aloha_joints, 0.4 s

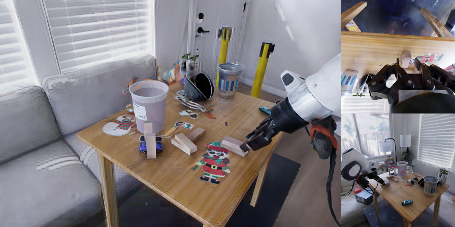R joints 2 -36 8 -168 -7 166 17, 437 64 42, 55 -1 -84, 1 100 -1, 51. Camera 332 591 434, 48 -70 -52, -82 -57 1
[0.033, -0.620, 0.144, -2.935, -0.119, 2.893, 0.297, 0.58]

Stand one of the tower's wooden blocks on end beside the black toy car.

[0.047, -0.598, 0.125, -2.935, -0.113, 2.926, 0.282, 0.00]
